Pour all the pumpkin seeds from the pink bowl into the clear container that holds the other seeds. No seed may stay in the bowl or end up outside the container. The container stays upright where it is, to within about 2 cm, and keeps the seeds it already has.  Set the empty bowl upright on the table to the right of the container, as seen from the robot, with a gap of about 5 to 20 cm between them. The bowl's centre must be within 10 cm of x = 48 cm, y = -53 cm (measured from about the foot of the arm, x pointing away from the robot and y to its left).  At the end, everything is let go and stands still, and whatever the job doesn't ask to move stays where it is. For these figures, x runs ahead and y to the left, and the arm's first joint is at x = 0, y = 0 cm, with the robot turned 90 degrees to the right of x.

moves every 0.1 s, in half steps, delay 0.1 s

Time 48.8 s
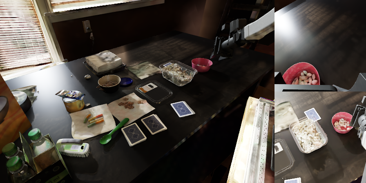C537 R609604465493560580598521493049

R487532536
R483522534506496501500
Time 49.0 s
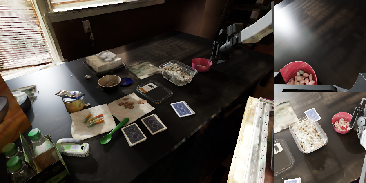C537 R609611466493562578598520493049

R480512533509496499500
R481502535513496499500
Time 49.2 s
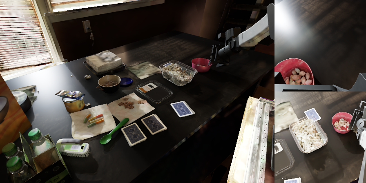C537 R609615466493563577598520492049

R482500532511496500500
R483496523509496499492
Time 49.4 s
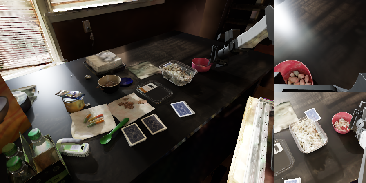C537 R609616468493561579598520493049

R483494519504496500492
R483492514504496500485
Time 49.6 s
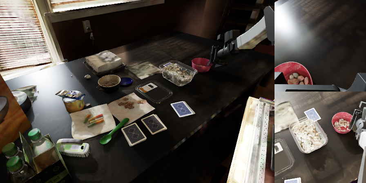C537 R609616469493560579598521493042

R484494513503496499494
R484492513503496499485
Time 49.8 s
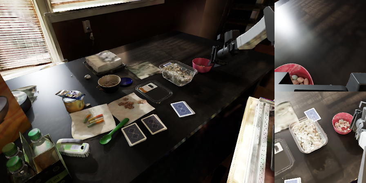C537 R609616469493560580598521493031

R486494512
R487494510500496500483
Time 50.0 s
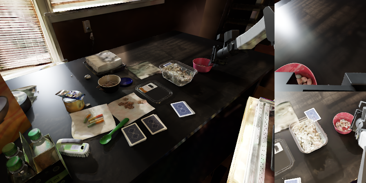C537 R608616470492559580598521494022

R491498505500498500495
R496496500500500500483
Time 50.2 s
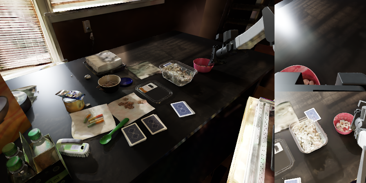C537 R607616471492559580598521495013

R499500497498500499491
R499500497498500499493
